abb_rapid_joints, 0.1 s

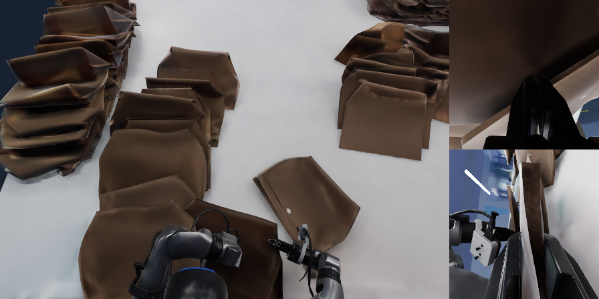R joints -23 -59 25 40 80 51 85, 229 -195 109, 39 92 -2, 17 -10 -98, 14. L joints -127 5 -107 -2 -81 75 -32, 189 16 105, -2 37 -93, -96 26 12, 0. Camera 48 -31 1028, 49 -1 -87, 2 -100 2
T_ROB_R: MoveAbsJ [-23.4,-59.2,24.7,39.6,79.6,51.0,85.0], vmax, fine, tool0;
T_ROB_R: g_MoveTo 14.5;
T_ROB_L: MoveAbsJ [-127.0,5.2,-107.2,-1.6,-80.8,75.1,-32.4], vmax, fine, tool0;
T_ROB_L: g_MoveTo 0.0;

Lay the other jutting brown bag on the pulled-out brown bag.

T_ROB_R: MoveAbsJ [-17.9,-60.8,21.9,37.3,82.6,49.0,84.8], vmax, fine, tool0;
T_ROB_R: g_MoveTo 0.0;
T_ROB_L: MoveAbsJ [-127.6,4.3,-107.8,-0.2,-79.9,75.2,-34.0], vmax, fine, tool0;
